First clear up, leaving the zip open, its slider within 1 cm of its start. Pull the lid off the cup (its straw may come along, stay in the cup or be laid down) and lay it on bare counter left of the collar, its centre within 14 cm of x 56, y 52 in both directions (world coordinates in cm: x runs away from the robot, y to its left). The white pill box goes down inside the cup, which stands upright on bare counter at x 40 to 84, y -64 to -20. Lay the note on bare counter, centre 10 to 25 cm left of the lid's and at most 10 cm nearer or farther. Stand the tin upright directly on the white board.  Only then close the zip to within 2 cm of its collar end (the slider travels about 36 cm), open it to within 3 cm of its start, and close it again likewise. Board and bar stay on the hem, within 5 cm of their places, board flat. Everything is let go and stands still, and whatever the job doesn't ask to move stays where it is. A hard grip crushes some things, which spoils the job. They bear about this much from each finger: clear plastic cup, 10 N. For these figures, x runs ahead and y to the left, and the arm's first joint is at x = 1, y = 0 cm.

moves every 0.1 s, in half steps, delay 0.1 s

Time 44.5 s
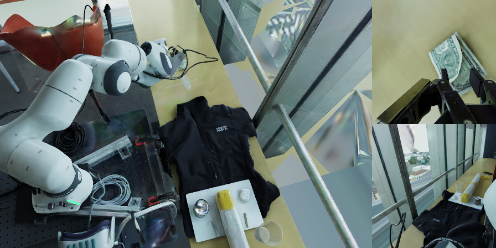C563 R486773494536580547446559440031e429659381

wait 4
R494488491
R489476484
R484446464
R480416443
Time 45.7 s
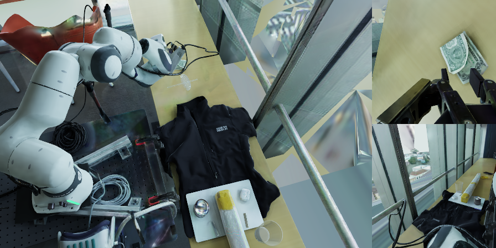C563 R486759489537578550450562440032e425643382

R542398314477522508530
R553424304471526509521
R562450300467528508512
R563466304463528509500
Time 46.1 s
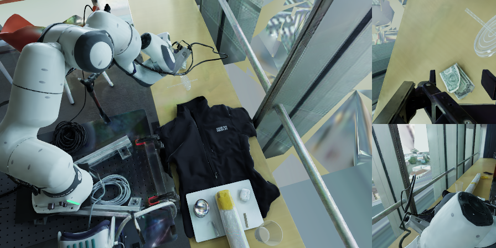C563 R496745468540583539442556440062e426622375

R564474310463528507500
R565476316463528507500
R568476319463530507500
R570476323463532507500
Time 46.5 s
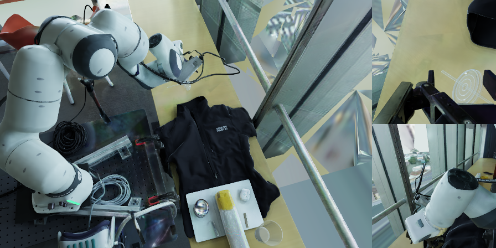C563 R509743442542589518433544440063e433612365

R571476325463532507500
R571476327465532506500
R573478329465532506500
R574478331465532506500
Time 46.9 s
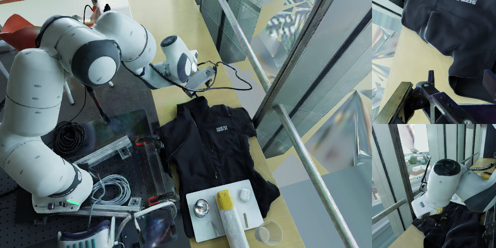C563 R523742418541591494423532444063e437608358

R578478334464532504500
R585476337464532502500
R589480338464532502500
R592486340464532502500
